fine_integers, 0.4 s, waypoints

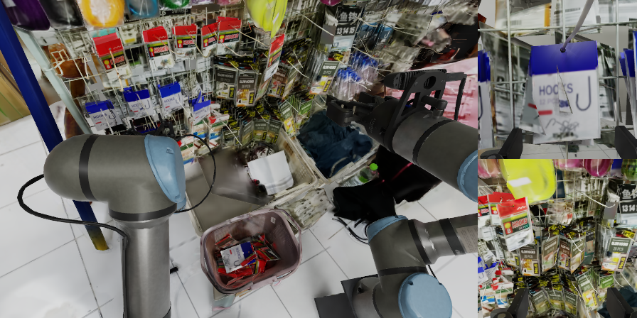R 396 -211 875, 90 5 -43, 5 -100 0, 75. L 643 266 586, 96 24 12, 24 -97 0, 85. Camera 53 112 1229, 52 -17 -84, -17 -98 9
39600,-21066,87521,-26391,-741,-16579,7484,64288,26592,58584,-19576,-2382,-22044,8491

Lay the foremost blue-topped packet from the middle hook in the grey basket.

39607,-21071,87506,-26400,-741,-16582,7466,66681,27288,58534,-19414,-2327,-22164,5290
